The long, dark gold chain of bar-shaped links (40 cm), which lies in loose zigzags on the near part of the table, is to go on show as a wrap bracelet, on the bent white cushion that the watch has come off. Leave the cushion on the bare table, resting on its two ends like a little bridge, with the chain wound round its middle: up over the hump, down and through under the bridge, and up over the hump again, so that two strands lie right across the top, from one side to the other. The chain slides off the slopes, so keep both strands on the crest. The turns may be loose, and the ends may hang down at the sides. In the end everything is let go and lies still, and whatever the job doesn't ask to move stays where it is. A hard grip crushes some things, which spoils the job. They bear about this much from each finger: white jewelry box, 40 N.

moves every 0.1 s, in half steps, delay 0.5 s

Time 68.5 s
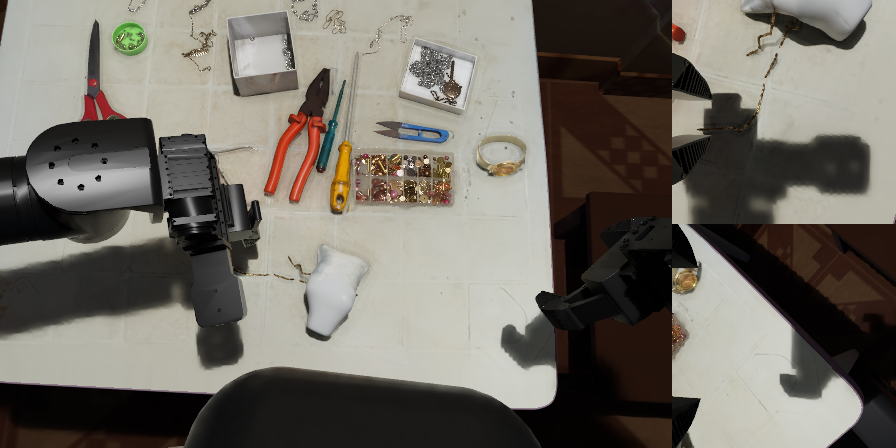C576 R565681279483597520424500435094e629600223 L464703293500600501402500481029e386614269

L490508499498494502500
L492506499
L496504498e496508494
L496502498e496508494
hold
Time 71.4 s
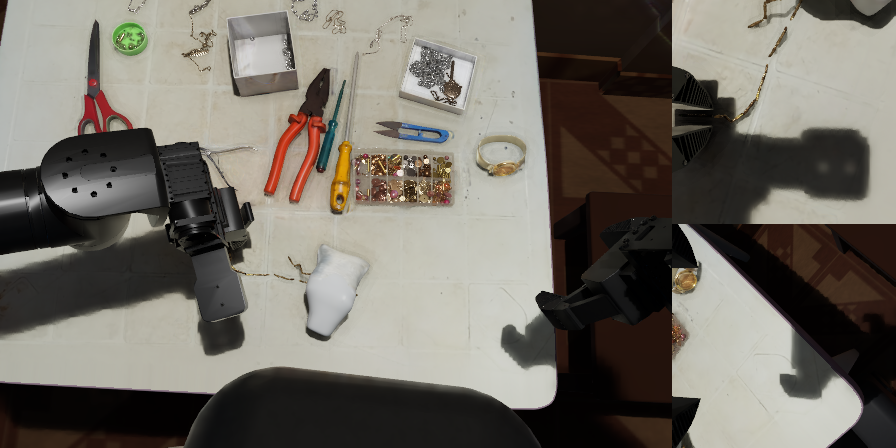C576 R565681279483597520424500435094e629600223 L461713294499600500403499474014e386619267

L500508496
L500508496
L500508496
L500508496
L500508496
L500508496
L500506496
L500504496
L500506496498500500495
L500506496498500500495
L498506496498500500495
L496506496500500500495
L498506496500500500495
L498504496
L500504496
L500504494
L500504494
L500504496
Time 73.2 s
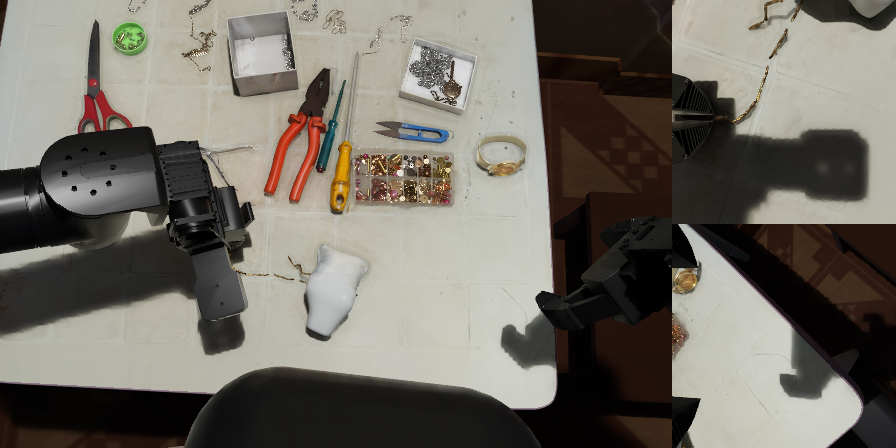C576 R565681279483597520424500435094e629600223 L461713294499600500403499474003e386619267

L500504496
L500504494
L500504496
L500504496
L500504494
L500504496
L500504496
L500504494
L500504496
L500504496
L500504494
L500504496
L500504496498500500511
L500504494498500500511
L498504496498500500508
L498504496
L498504496
L496504496
L496504496
L498504496
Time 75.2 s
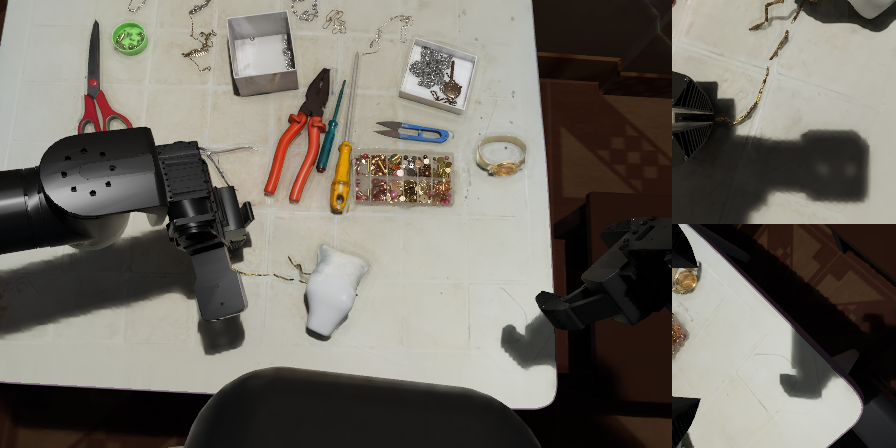C576 R565681279483597520424500435094e629600223 L461713294500600500404500474009e386619267

L498504496
L496504496
L496504496
L498504496
L498504496
L496504496
L496504496
L498504496
L498504496
L496504496
L496504496
L498504496
L498504494
L498506494
L496506494500500502495
L496504494498500502495
L498506494498500500495
L500506494
L500504494
L500504494
L500504494
